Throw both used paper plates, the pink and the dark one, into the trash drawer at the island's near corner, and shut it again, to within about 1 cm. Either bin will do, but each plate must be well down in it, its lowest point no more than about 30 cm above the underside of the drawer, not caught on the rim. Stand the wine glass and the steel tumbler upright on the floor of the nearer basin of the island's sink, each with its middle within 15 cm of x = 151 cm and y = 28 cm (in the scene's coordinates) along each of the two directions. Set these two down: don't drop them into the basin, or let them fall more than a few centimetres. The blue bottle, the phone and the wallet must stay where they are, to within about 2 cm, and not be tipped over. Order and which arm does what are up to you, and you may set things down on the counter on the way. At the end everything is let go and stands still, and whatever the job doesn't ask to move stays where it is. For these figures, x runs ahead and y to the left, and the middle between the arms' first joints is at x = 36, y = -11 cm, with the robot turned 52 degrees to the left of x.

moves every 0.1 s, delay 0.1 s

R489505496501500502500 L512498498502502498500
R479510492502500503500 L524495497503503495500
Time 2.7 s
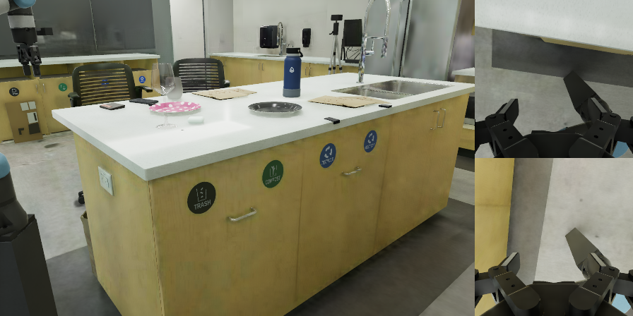C519 R739539579499600500575501434085 L317537578501600499574499433085

R458519485504499506500 L547491493506507490500
R441527479505499509500 L567488490509509486500
R424535473506499511494 L586485487511512482500
R412541468507498513494 L599482484513514480500
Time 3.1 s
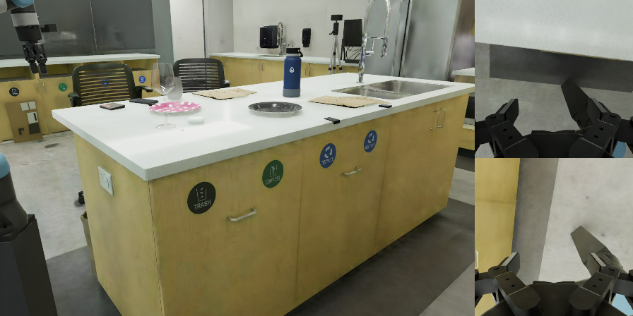C519 R731542576495600503575506434085 L326534577507600504571498430085

R405545465508498514492 L608481482514515478500
R401547463508498515490 L613480481514516477500
R399548462508498516493 L615479480514516476500
R398548461508498516495 L616479480514516476500
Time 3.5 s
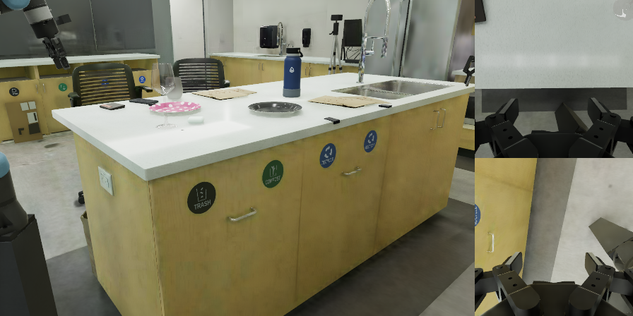C519 R710552568484598509575519436079 L351530574526596514561495421085

R398548460508498516493 L616478479515516476500
R397548460508498516495 L616478479515516476500
R397548459508498516494 L615478479515516476500
R397548459508498516495 L615478479515516476500
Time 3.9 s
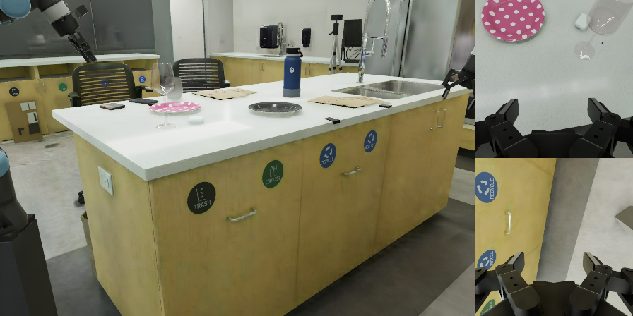C519 R685563560471594516572533439073 L379524570547586521549495413085

R397548458508498516494 L608480480514515478500
R398548458507498516495 L602482482513514479500
R398548458507498516494 L584486485511512483500
R398549457507498516495 L568490487508510486500
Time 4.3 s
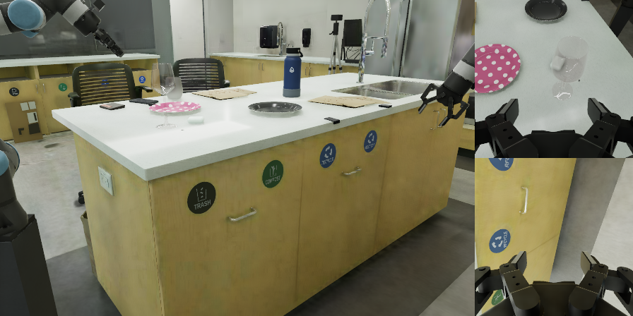C519 R660574552459588523568546443068 L406518565565572524537497407085

R399549457508498515494 L545495491506507491500
R399549456508498515495 L528499494503504495500
R400549456508498515494 L515502497502502498500
R400549456508498515495 L507503498
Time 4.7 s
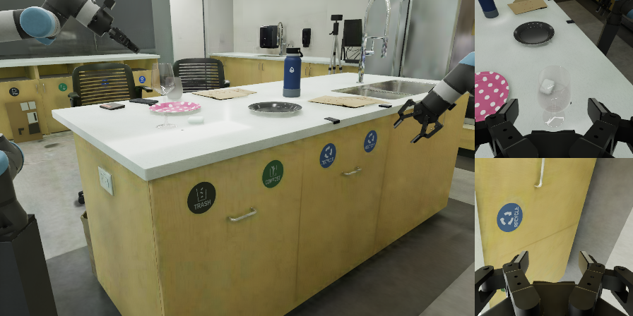C519 R636585543447580528562559448063 L418515563573564523530500405085

R400550457508498516494 L504504499
R400550457508498516494 L502504499
R400549458508498516494 L501504500
R400549458508498515495 L500503500
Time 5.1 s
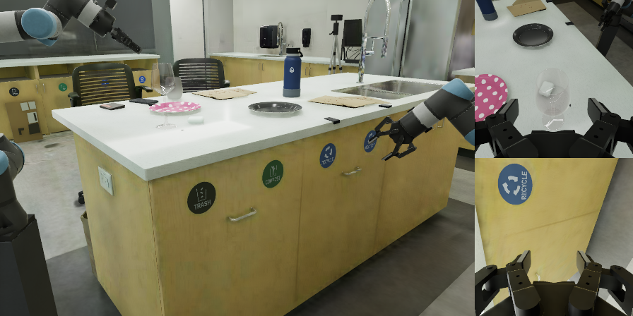C519 R611596534437571532555570454058 L420515563573564523530500405085

R400549458508498515493 L500502500
R400549459508499515495
R400550459508499515494
R400550459508499515494
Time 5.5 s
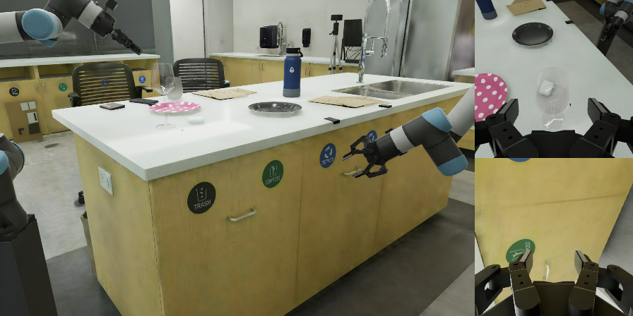C519 R587606525428560536546579460053 L420516563573564523530500405085

R401550459508498515494
R401550459509498515495
R401549459509498515493
R401549459509498515495
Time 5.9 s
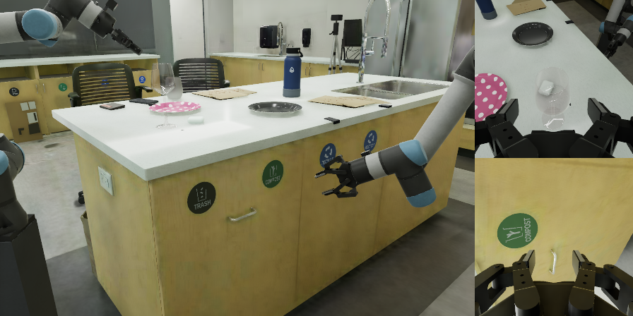C519 R562617516421547539535587466047 L420516563573564523530500405085

R407547462508498514494
R414544464507499513495
R430537470506499511500
R444530476505499509500
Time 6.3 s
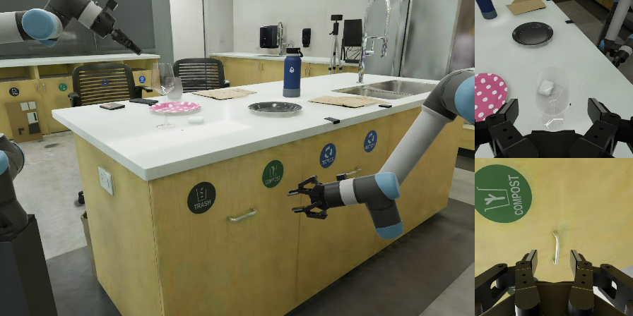C519 R539628507415534541525593473042 L420516563573564523530500405085

R463521483503499506500
R478515489502499503500
R489510493
R495507496
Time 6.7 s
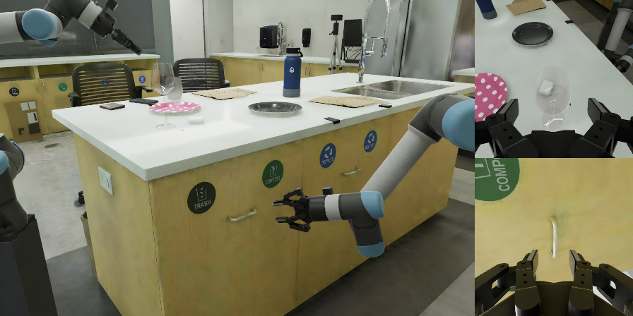C519 R528633503413528541519595476041 L420516563573564523530500405085

R498505497
R500504498
R501504498
R501503499
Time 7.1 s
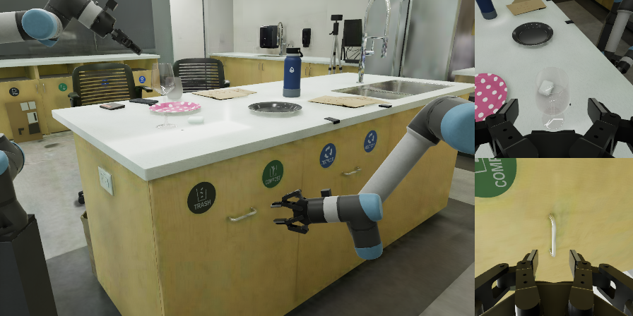C519 R527634502413527541519595476041 L420516563573564523530500405085

R501502499
hold
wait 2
R490502505500500500496 L509507503
R480505510 L517514506
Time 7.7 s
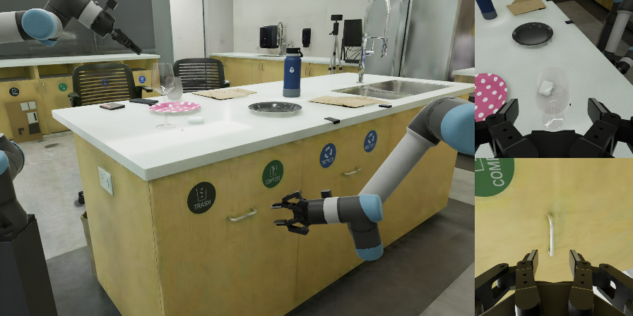C519 R527634502413528541519595476041 L420516563573564523530500405085

R465508517500500500489 L526521510
R454511523500501500489 L533528512
R452511524500501500489 L533530512
R453511524500501500491 L532530511
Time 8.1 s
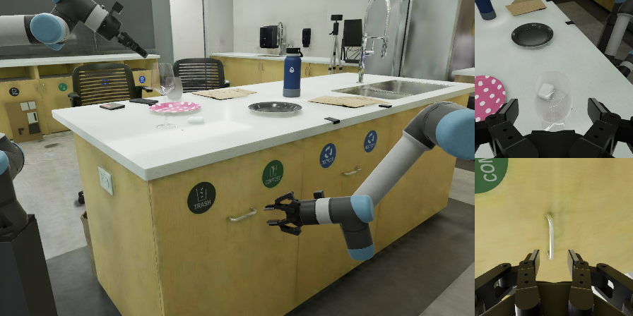C519 R521636504413528541520595476034 L425519565573564523530500405085

R458510522500500501493 L530529510
R462510520 L529529509
R467509518 L527527509
R470508517 L525526508
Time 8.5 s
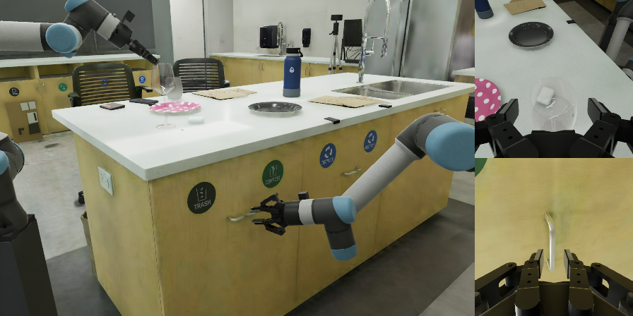C519 R510639509413528541519595476027 L432525567574564523530500405085

R478505513 L518520506
R486503510 L512515504
R492501507 L507511502
R496500505 L503508501
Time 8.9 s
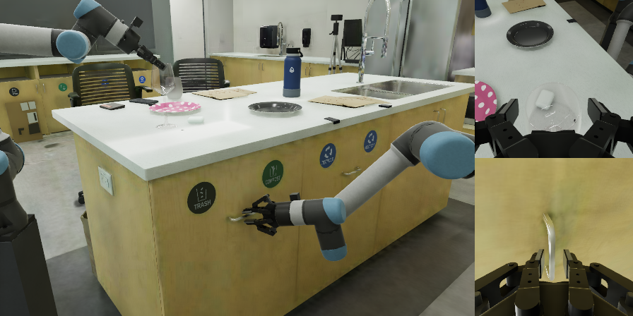C519 R505641511413528541519595476025 L437529569574564523530500405085

R497499504 L501506501
R498499504 L500503500
R499498504
R499499503
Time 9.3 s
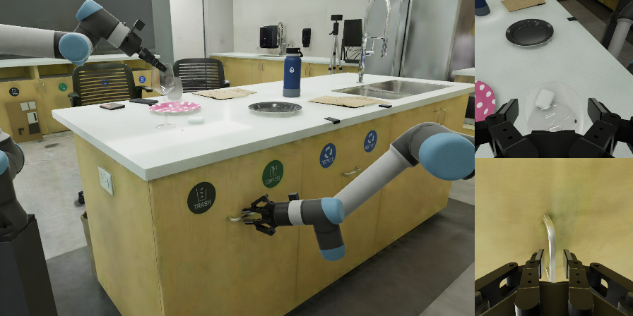C519 R504641512413528541519595476025 L438531569573564523530500405085

hold
hold
hold
hold
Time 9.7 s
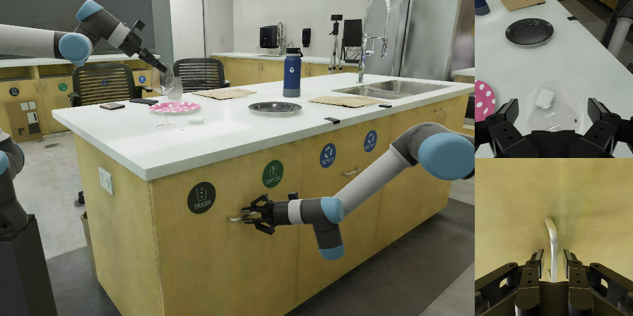C519 R504641513413527541519595476025 L438532569573564523530500405085

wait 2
R501500499500500499475 L500499500500500500485
R501500499500500499475 L500499500500500500485
R501500499500500499475 L501499500500500500476
R500498499 L501499500500500500476
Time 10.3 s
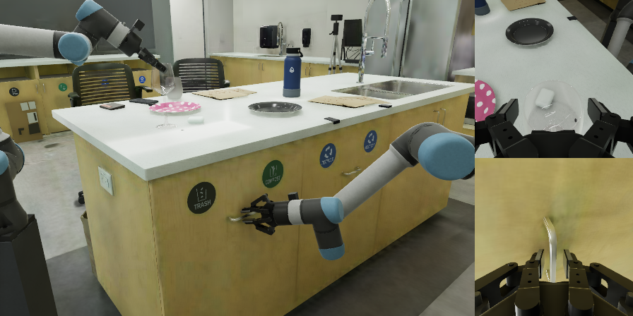C519 R504641513413528541519595476021 L438531569573565523530500405079

R500496499500500500484 L501498500500500500460
R500500500 L500500500
hold
R499500500
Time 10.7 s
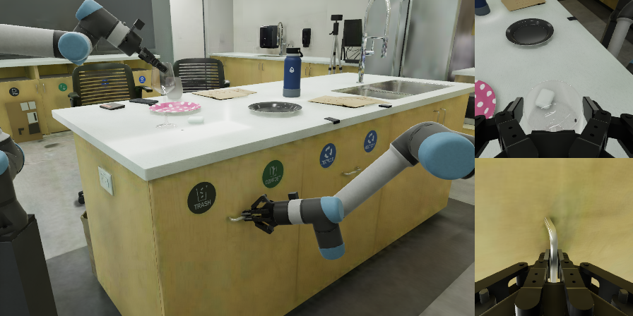C519 R504641513413528541519595476008 L438531569573564523530500405072

R499500500500500500514 L500501500500500500514
hold
hold
hold
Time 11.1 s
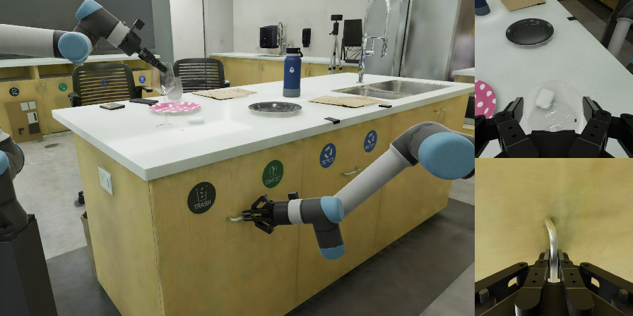C519 R504641513413528541519595476010 L438531569573564523530500405072

R499500500500500500496 L500500500500500500496
R499499500500500500486 L500501500500500500486
R500500500500500500486 L500501500500500500486
R500500500500500500486 L500501500500500500486
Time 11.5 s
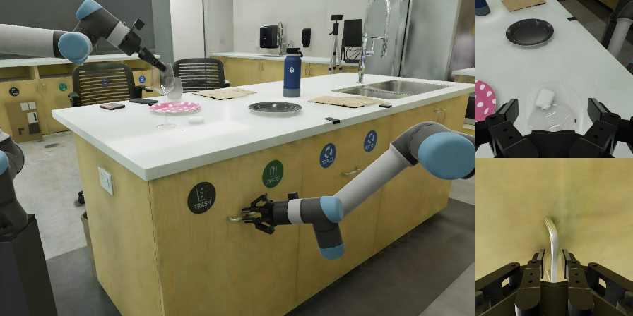C519 R504641513413528541519595476018 L438531569573564523530500405079

R500500500500500500494
hold
hold
R500499500500500500492 L500501500500500500460
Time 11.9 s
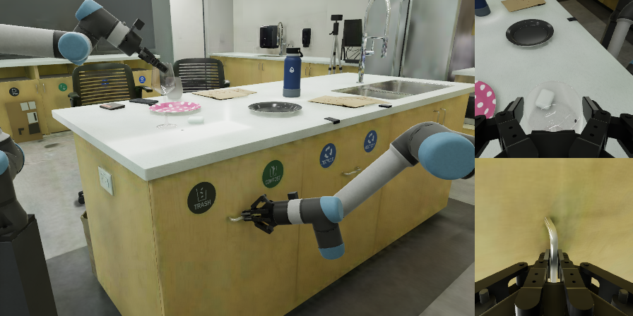C519 R504641513413528541520595476008 L438531569573564523530500405071

R500499500500500500492 L500501500500500500460
R500499500500500500492 L500501500500500501460
hold
hold
hold
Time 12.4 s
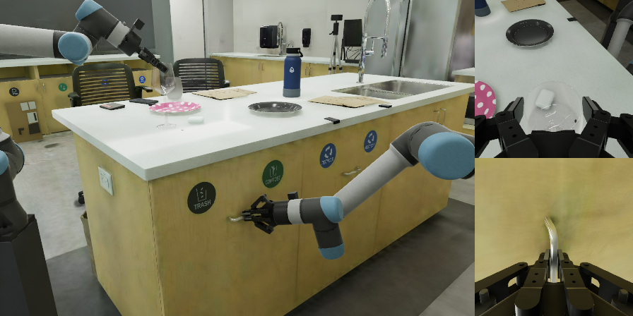C519 R504641513413528541520595476008 L438531569573564523530500405071

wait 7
R506499492 L500491500
R512500484 L500480500
R523500471 L508468500
R533500459 L515457500
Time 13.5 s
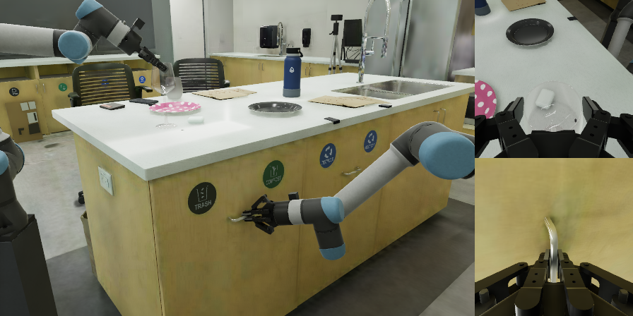C519 R505641512413528541520595476008 L438530569573565523530500405071

R543500447 L537461501500501499490
R550500438 L557469501500502499490
R554500433 L576479502500503499490
R557499429 L590487502500503499490
